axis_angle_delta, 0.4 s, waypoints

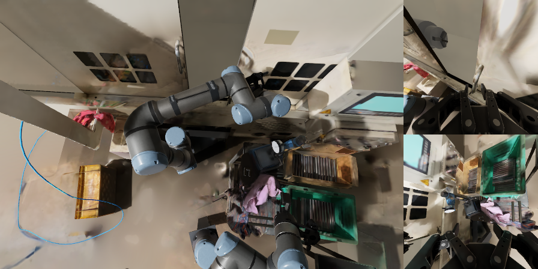R 360 -157 416, 40 40 -82, -29 -80 -53, 88. L 370 387 418, -11 69 -72, 99 15 0, 37. Camera 57 -24 1258, 8 27 -96, 96 -28 0

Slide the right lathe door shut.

right position: 0.0 0.0 0.0; rotation: -0.41 0.34 -0.85 0.1
left position: 0.2 2.6 -3.7; rotation: 0.02 -0.03 -1.00 1.6; gripper: 2.0
